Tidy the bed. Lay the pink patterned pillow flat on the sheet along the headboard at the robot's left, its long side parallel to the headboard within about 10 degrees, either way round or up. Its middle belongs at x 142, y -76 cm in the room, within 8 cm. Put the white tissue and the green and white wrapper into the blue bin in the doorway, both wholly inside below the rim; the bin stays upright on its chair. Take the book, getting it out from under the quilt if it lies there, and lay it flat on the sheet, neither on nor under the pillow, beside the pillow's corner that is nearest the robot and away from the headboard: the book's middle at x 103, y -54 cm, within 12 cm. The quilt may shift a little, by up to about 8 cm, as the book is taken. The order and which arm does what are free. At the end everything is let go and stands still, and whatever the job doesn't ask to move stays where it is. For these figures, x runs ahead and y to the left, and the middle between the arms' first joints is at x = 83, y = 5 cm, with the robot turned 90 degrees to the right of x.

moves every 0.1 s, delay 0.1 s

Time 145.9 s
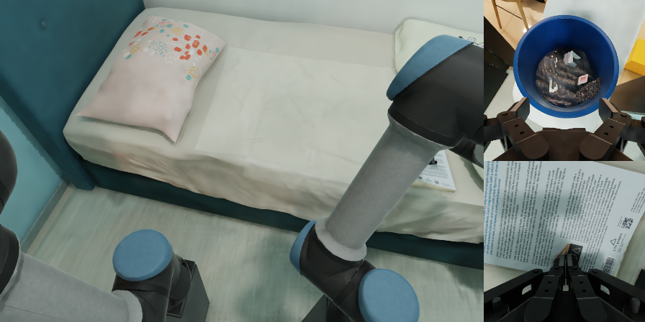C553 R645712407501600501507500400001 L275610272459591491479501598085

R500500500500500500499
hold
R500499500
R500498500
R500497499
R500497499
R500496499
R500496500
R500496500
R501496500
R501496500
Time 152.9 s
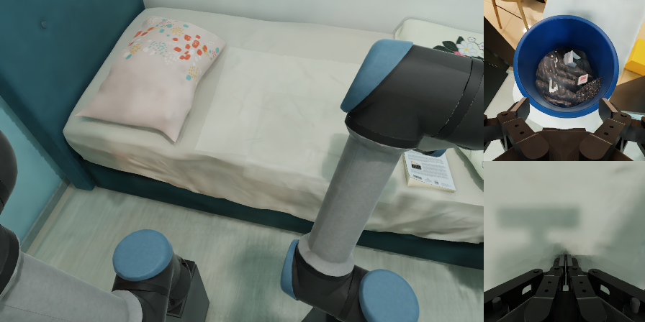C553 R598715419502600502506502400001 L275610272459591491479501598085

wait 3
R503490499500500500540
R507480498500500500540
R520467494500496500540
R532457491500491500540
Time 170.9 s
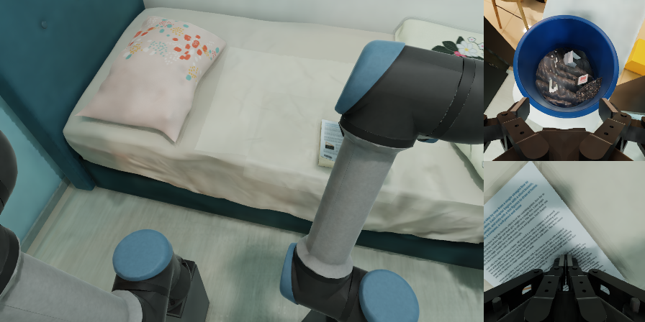C553 R593711426501600500564500423001 L275609272459591491479501598085

R470502503
R471502503
R471502503
R471503504
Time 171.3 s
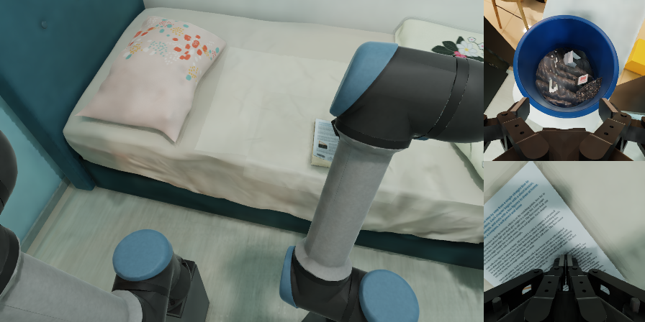C553 R587711427501600500564500423001 L275609272459591491479501598085

R472503504
R472503504
R472503503
R472503503
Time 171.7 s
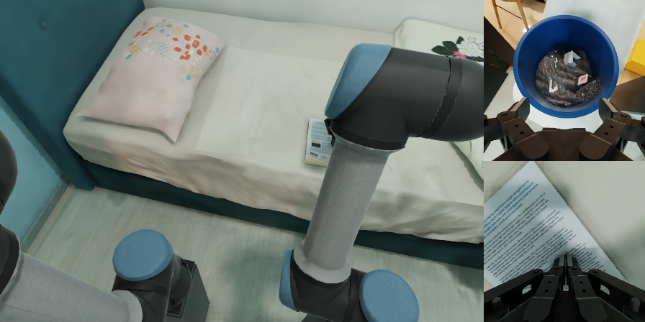C553 R581711428501600500564500423001 L275609272459591491479501598085

R472503503
R472503503
R471503503
R471503503
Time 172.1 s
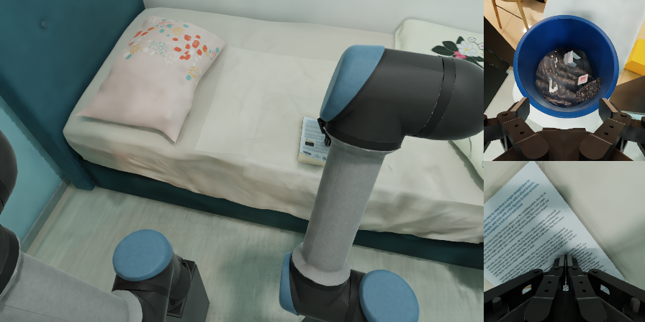C553 R575711429501600501564500423001 L275609272459591491479501598085

R472503502
R472503502
R472504502
R472504503
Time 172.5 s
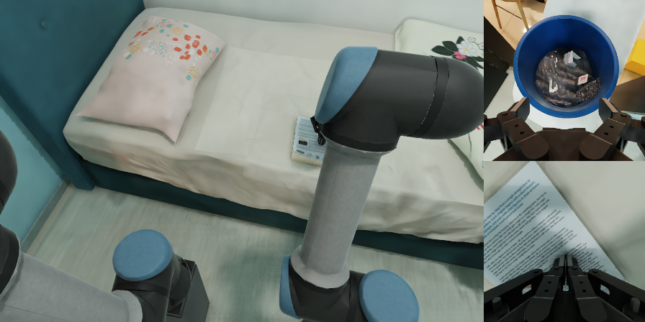C553 R569711431501600501564500423001 L275609272459591491479501598085

R472504503
R472503503
R471503502
R471503502
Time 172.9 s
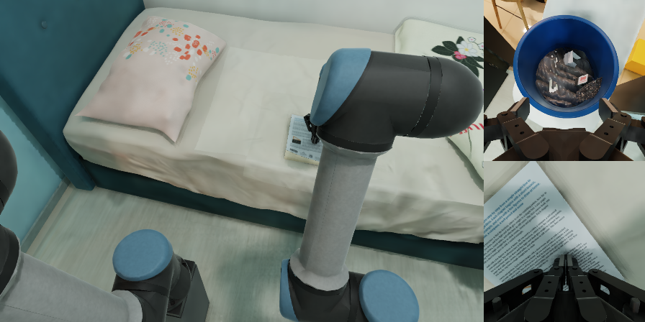C553 R564711432501600501564500423001 L275609272459591491479501598085

R472503502
R472504502
R472504502
R472504502
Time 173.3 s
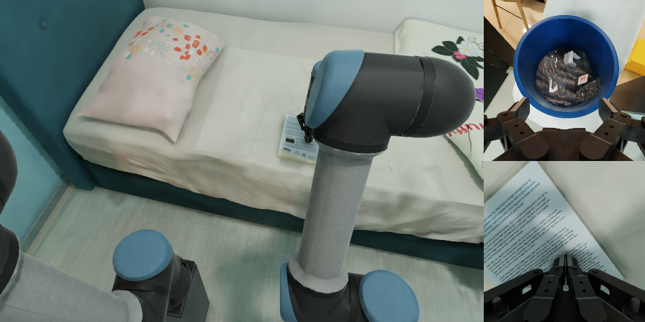C553 R558711433500600501564500423001 L275609272459591491479501598085

R472504502
R472504502
R471503502
R471503502
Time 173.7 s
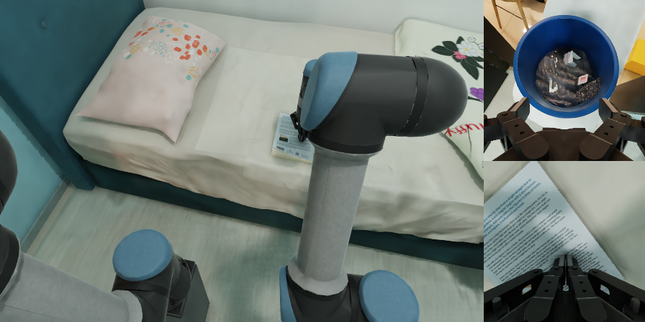C553 R552711434500600501564500423001 L275609272459591491479501598085

R472503502
R472503502
R473503502
R472504502
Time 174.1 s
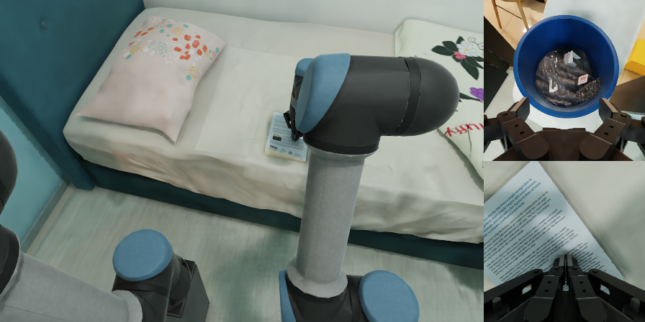C553 R546711435500600501564500423001 L275609272459591491479501598085

R472504502
R472504502
R472504502
R472504502
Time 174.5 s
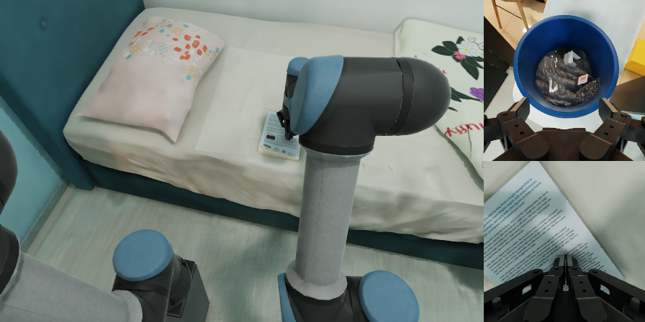C553 R541711437500600501564500423001 L275609272459591491479501598085

R473504502
R472504501
R472504501
R472504501
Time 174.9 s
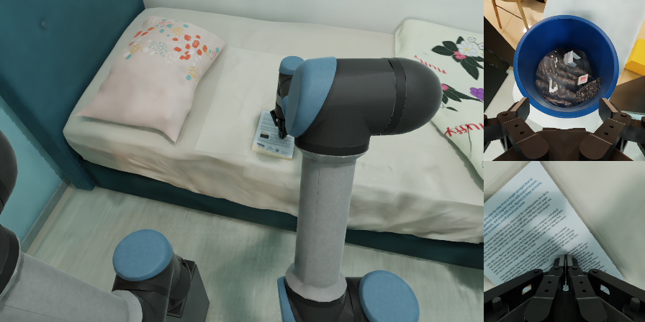C553 R535711438500600501564500423001 L275609272459591491479501598085

R472504501
R472504502
R472504502
R471504502
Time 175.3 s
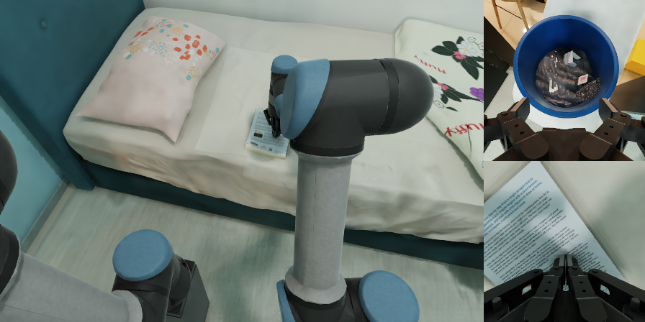C553 R529711439500600501564500423001 L275609272459591491479501598085

R472503501
R472503501
R472503501
R473504502
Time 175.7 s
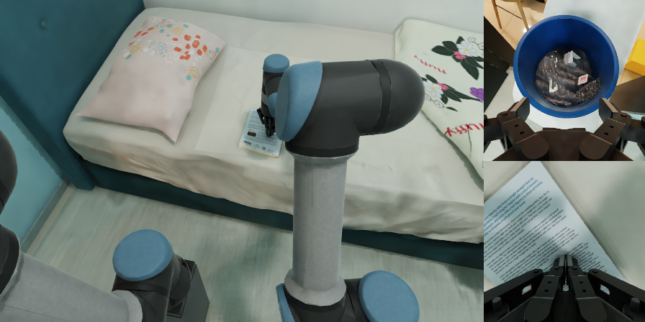C553 R523711440500600501564500423001 L275609272459591491479501598085

R472504502
R472504502
R472504502
R472504502
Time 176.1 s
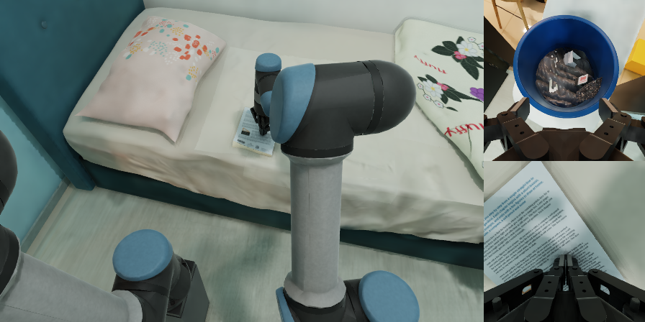C553 R518711442500600501564500423001 L275609272459591491479501598085

R473504501
R473504501
R473504501
R473504501
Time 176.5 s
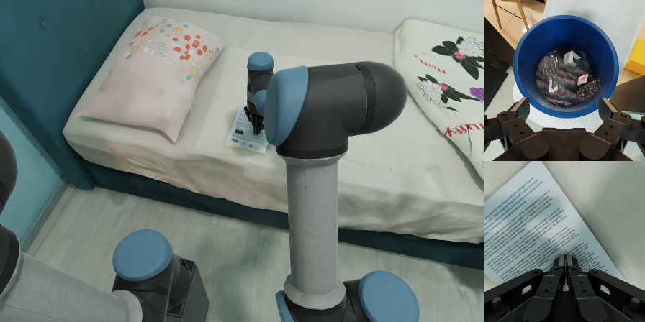C553 R512711443500600501564500423001 L275609272459591491479501598085

R472504501
R472504501
R472504501
R472504502
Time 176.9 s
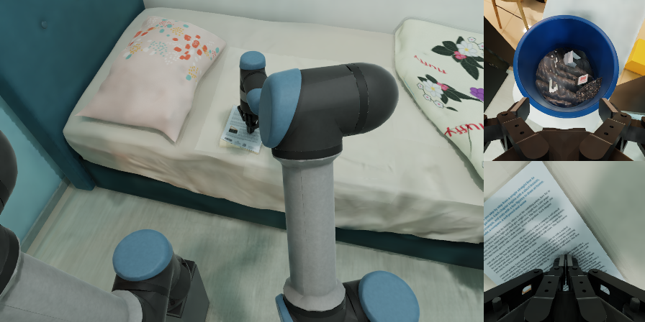C553 R506711444500600501564500423001 L275609272459591491479501598085

R473504501
R473504501
R473504501
R473504501
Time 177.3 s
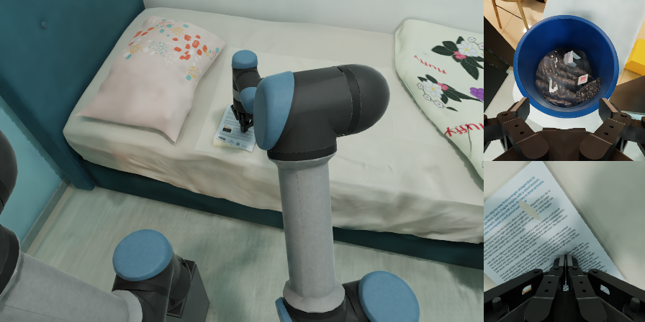C553 R500711445500600501564500423001 L275609272459591491479501598085

R473504502
R472504502
R472504502
R472504501
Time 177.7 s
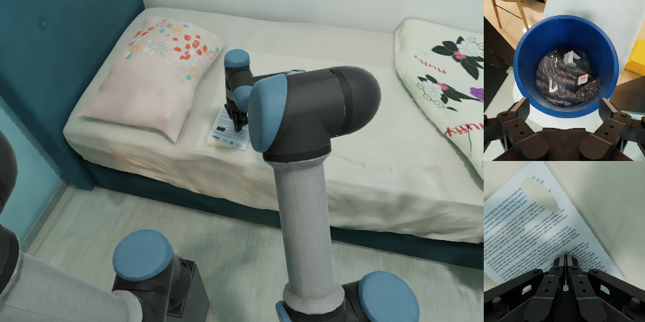C553 R494711446500600501564500423001 L275609272459591491479501598085

R473504501
R479497500
R485489499
R492469495499500499514
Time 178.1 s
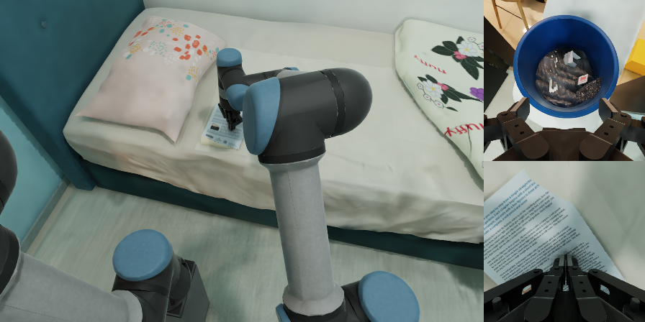C553 R489711447500600500564500423001 L275609272459591491479501598085

R498450492
R506434482500500499522
R513424473501500500522
R519419465501500500531
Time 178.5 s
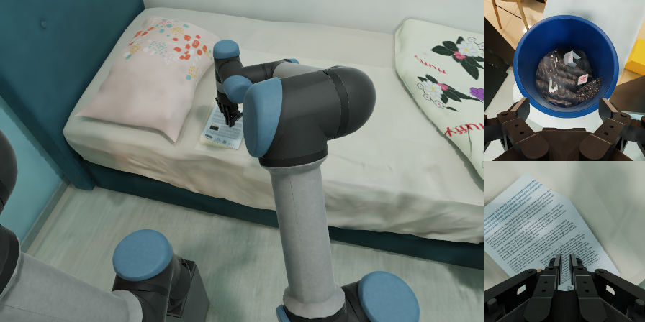C553 R488702445501600499564499423013 L275609272459591491479501598085

R517437470501500500527
R520436466500500500521
R522434464500500500538
R525428459500500500526
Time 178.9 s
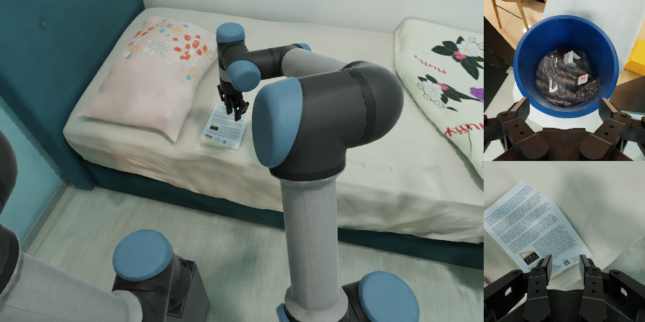C553 R492685438501600500564500424039 L275609272459591491479501598085

R520442467500500500537
R521440465500500500537
R522440465500500500524
R520446468500500500524
